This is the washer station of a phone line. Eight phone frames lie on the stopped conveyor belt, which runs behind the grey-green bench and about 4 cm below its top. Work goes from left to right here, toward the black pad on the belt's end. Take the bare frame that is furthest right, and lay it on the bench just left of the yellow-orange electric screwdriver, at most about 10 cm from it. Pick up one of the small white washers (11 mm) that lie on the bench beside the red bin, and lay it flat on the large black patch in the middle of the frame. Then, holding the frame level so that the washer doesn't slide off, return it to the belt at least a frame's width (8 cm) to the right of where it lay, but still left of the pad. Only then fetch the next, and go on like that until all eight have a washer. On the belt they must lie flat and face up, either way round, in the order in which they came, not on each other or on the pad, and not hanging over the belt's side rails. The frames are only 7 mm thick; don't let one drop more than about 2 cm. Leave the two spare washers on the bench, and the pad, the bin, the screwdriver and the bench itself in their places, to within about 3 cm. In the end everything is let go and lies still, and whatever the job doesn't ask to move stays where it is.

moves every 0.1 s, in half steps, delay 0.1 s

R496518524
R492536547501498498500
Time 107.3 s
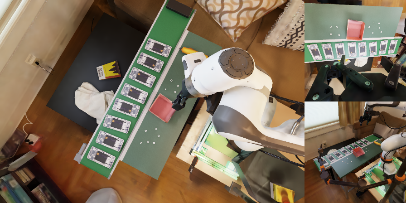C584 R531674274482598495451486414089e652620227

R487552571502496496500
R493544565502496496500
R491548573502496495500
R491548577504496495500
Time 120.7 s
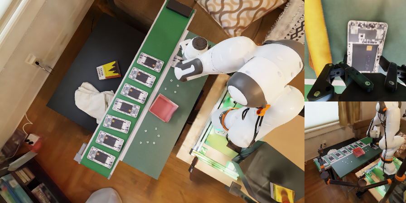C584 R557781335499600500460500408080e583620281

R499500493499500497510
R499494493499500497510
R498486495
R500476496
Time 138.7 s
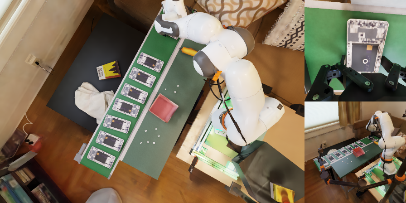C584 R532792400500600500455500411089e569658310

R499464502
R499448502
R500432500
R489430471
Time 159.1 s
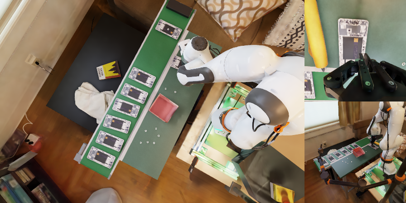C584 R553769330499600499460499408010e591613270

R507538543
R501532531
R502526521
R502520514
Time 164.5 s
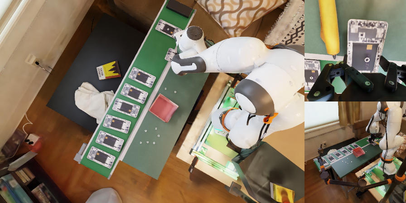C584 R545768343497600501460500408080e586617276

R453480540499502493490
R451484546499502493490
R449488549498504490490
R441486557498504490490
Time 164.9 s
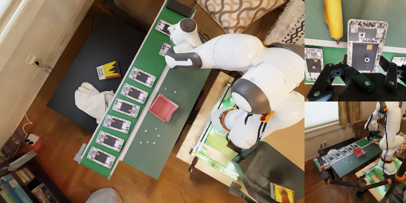C584 R538764348496600501460499408080e584618277

R453488549498504490490
R454490554500504491490
R451490559500504491490
R445488567500504491490
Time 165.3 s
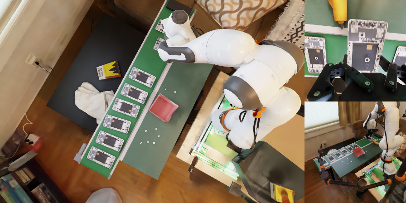C584 R529762355497600500459499409080e580621280

R457490555500502491490
R463506562500504491490
R471522568498506490490
R473532578498506490490
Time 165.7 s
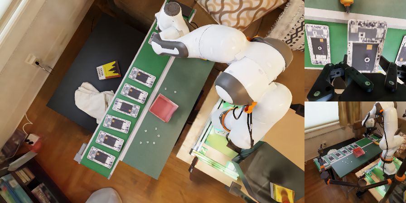C584 R520761364497600501458499409080e575626284

R486556570497506492490
R494578557499506493490
R501594540498506495490
R498574523497504497490
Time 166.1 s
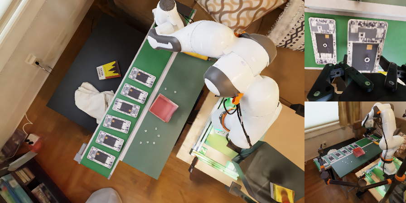C584 R519769373499600500456500410080e570634291

R494568517
R492558514
R491554511
R491548509
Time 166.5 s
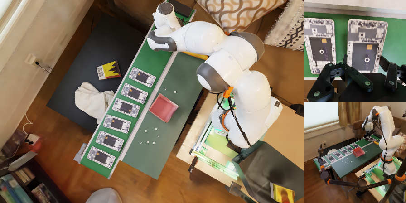C584 R519780375500600499454499411080e567641296

R493542510
R493534510
R493522510
R494516508
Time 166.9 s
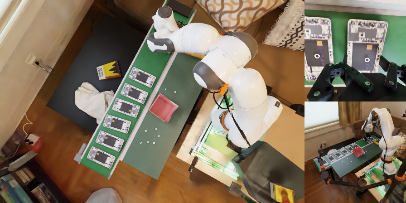C584 R519787375500600499454499411080e565645298

R494512508
R495508506
R495508506
R495508506
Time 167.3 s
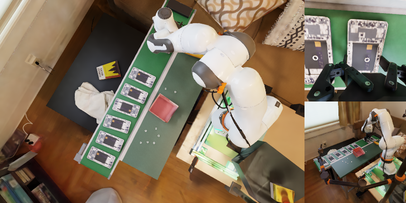C584 R519790375500600499454499411080e564647299

R497508503
R498506499
R499506497
R499506497
R499506497
R499506497
R499506497
R499506497
R501506498
R501506498
R501504498500500500514
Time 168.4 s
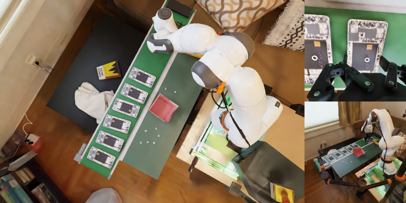C584 R519791376500600500454500411080e564648299

R500502500500500500510
R500494500500500500510
R500486500
R499472502
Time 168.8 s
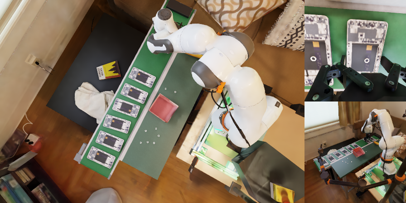C584 R519791375500600499454499411089e564648300

R499462502
R502446501
R503432499
R492432470
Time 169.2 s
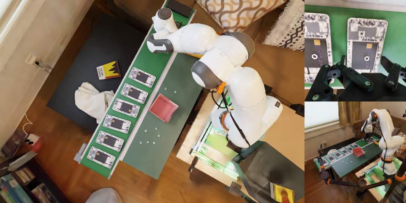C584 R518789376499600500454500411089e564647299

R484438438
R477446410
R470454392498500495500
R467460388
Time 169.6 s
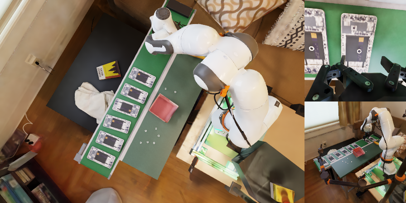C584 R514784371498600500456499410089e564643296

R468464391
R487470422
R489472427
R487474426502502496500
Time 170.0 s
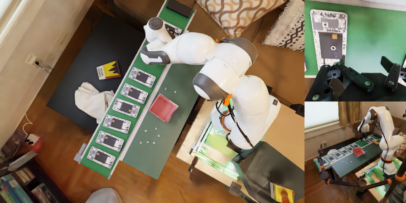C584 R506782357498600499457499410089e562639289

R481474417
R487474432
R485476427
R484476425
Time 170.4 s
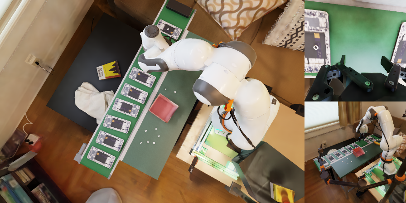C584 R501782348498600499457498410089e561638285

R477478415
R487478432
R484480429504500495500
R484482429
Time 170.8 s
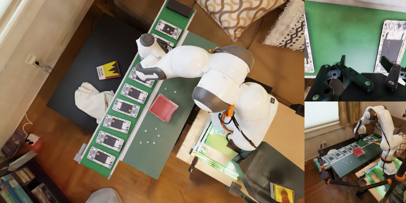C584 R496782337498600498457498410089e559636280

R480484423
R489484438
R491492443
R497498454
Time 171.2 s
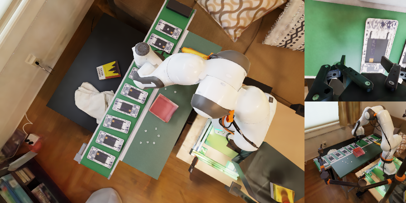C584 R491783327499600499458498409089e557636276

R498502462
R500506467
R500506471
R501508478
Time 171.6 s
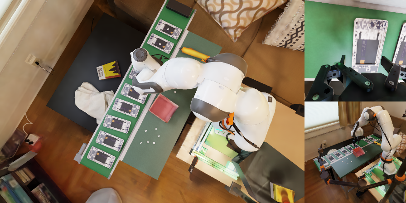C584 R489785321498600498458498409089e556636274

R501504483
R504506491
R506508496
R507506499
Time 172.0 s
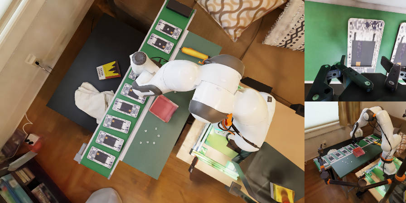C584 R488787318499600498458498409089e554637273

R506506501
R504506500
R504500500
R504498502
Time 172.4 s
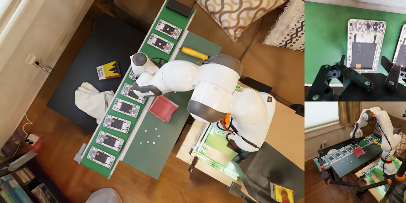C584 R489789318499600499458498409089e553639273

R502494501
R501492503
R501492503
R501492503
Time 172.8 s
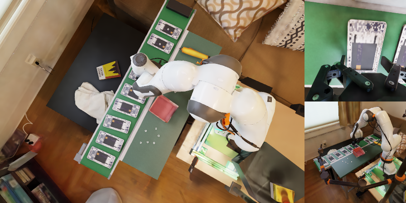C584 R489790318499600499458499409089e553639274

R501492503
R502492501
R502492501
R504492502
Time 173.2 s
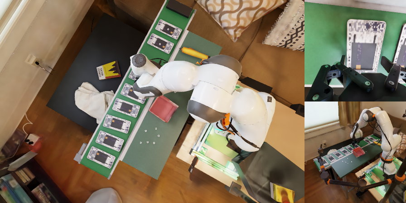C584 R488790318500600500457500410089e553639273

R505492504
R505494502
R504496500
R505498498
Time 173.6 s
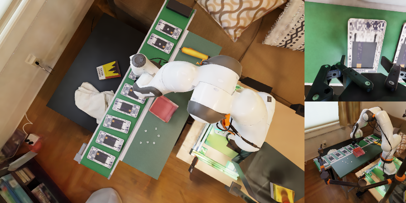C584 R488789319500600501457501410089e553639273

R506500496
R506500496
R506500496
R504500495
R503498497
hold
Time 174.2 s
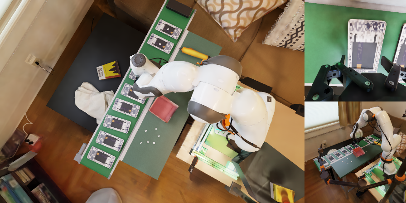C584 R489789319500600500457501410089e553638273

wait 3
R500504500
R498510499
R498514499
R498518499
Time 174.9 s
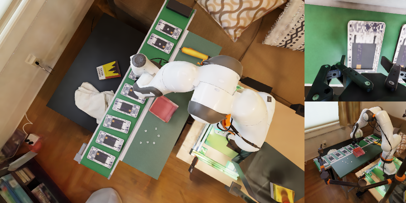C584 R489789318500600500457500410089e554638273

R497516501
R495516502
R492514503
R492514503
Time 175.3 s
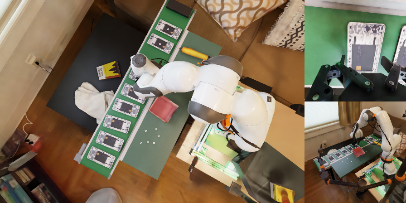C584 R490789318501600500457500410089e553638273

R492514503
R492514503
R492514503
R489510504
R489508506
R488504503
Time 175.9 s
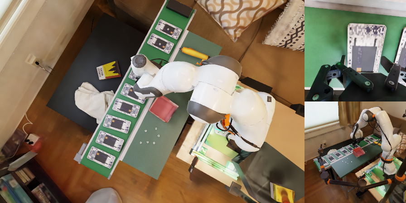C584 R490790318501600500457501410089e553639273

R490502502
R493500501
hold
hold
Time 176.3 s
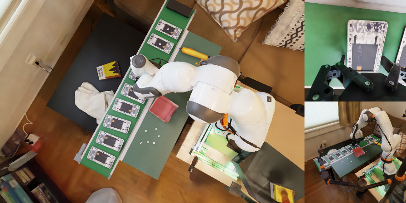C584 R489791318500600501457501410089e552640273

hold
hold
R503498499498500499460
R503498499498500499460
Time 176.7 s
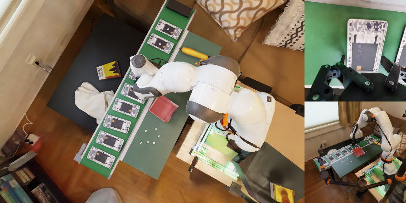C584 R488791318500600501457501410087e552640273

R503498499498500499460
R503498499498500499460
R503482499498500499460
R503468499498500499460
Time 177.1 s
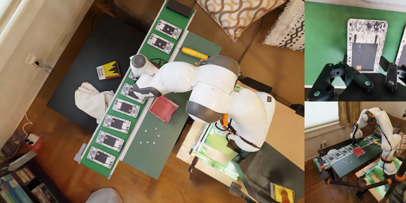C584 R488791318500600501457501410080e552640273

R503448499
R503432497
R538414504
R576404512
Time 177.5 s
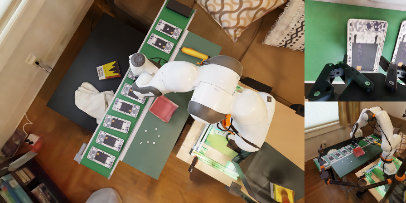C584 R487786319499600500457500410080e554637273

R608418518499498497490
R627432516
R628448512
R626462509
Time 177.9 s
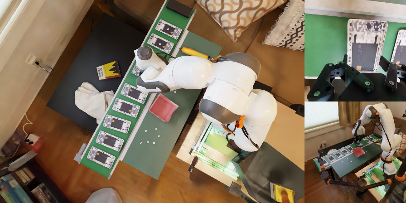C584 R497777323499600500457499410080e562629272

R621468509
R614472510503496499490
R613476512
R613478512
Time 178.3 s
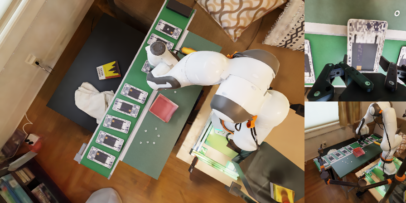C584 R512774326501600498457499410080e570624273

R612478514
R612480514504496502490
R612482514
R609484512
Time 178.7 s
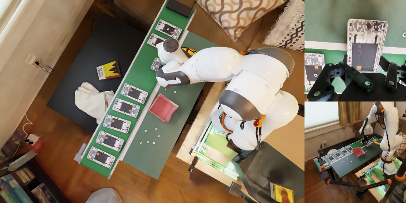C584 R527774329501600499458499409080e576621274

R609488512
R609492512
R605494510502498501490
R577492504
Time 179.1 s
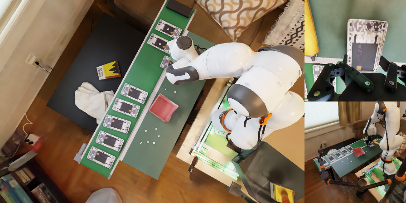C584 R541774333501600499459500409080e581618275

R563500502
R550506501
R548512500
R544514500
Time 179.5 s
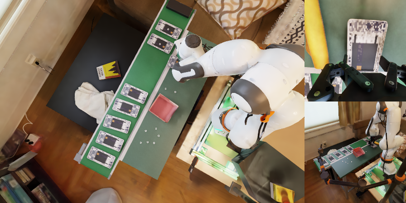C584 R550775334501600499460500409080e584618277

R538516500
R531516499
R521512497
R513514495
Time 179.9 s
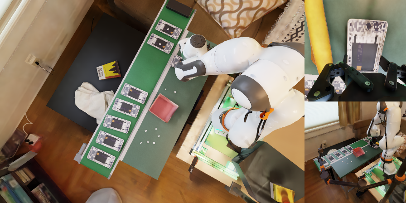C584 R556778335501600499460499408080e585618279

R509516495
R506514496
R506514496
R505514498
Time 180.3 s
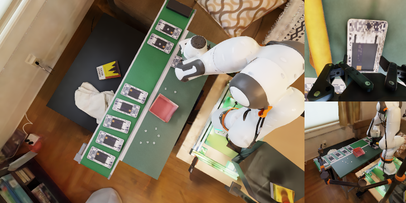C584 R556779335501600499460499408080e584619280

R505512498
R504510500
R504506500
R504506500
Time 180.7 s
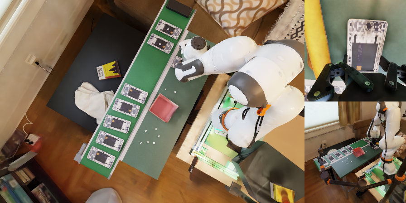C584 R556781335501600499460499408080e583620281

R504506500
R504506500
R505504498
R505504498
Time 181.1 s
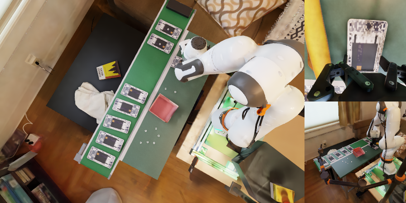C584 R556781335500600499459500409080e583620281

R505504498
R505504498
R505504498
R502502496500498500514
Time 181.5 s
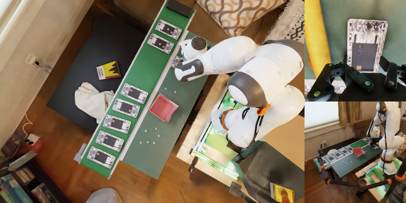C584 R556781335500600500459500409080e583620282

R498500495500498500510
R498494495500498500510
R498486495
R497474497
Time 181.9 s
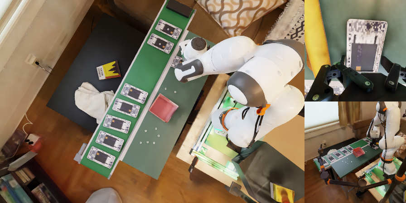C584 R556781335500600500460500408089e583620282

R497466497
R501448498
R507434499
R500430467498488499500
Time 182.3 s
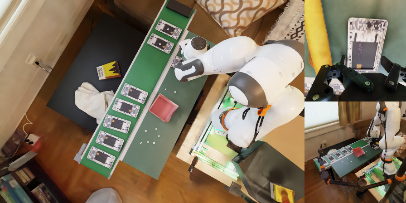C584 R556780336500600501460500408089e584619280

R490432436498476499500
R483440417498472499500
R477452402498466499460
R477458395496462498460
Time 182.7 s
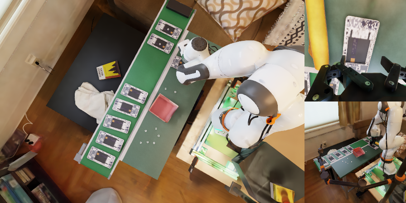C584 R553773331499600501470501405087e588615274

R480466403497464497460
R479470402499460497460
R478472400498458499463
R480474409498462499473
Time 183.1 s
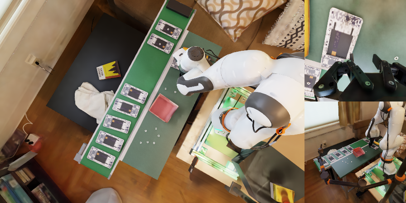C584 R549771318500600500488500401049e590613268

R478478409500460500483
R478482409500460500494
R481484417500462500500
R483496426502466501500
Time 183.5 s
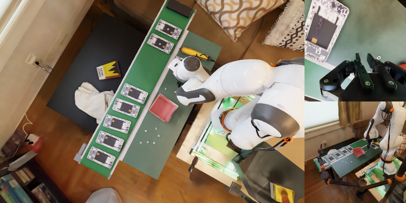C584 R545771306500600499507499400027e591611264

R485504441502472501500
R489510451502476501500
R492512459502482501500
R493514466500486500500
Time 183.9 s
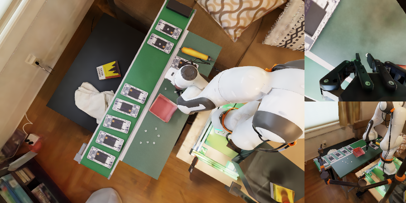C584 R542772297500600500521500402027e591611261

R494512471500488500500
R495510478500492500500
R496510485
R497512488
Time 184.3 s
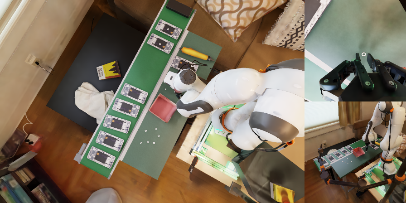C584 R542774294500600499527499404027e588612262

R498510490
R499510493
R498510495
R497506497
